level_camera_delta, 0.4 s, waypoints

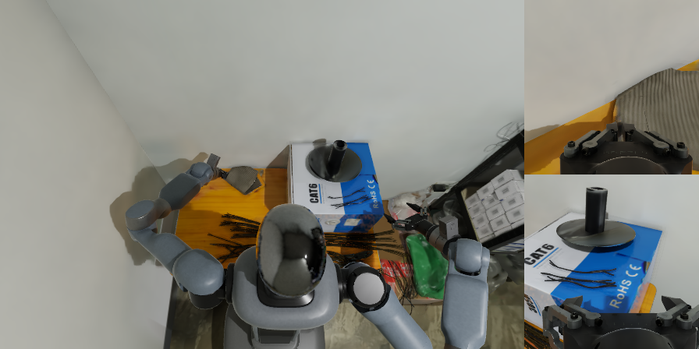R 495 998 422, -32 58 75, 91 -1 40, 103. L -206 1310 765, 25 84 47, 88 0 -47, 8. Camera 1338, -1 87 50, 100 1 0

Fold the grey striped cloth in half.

L533433487501494500492
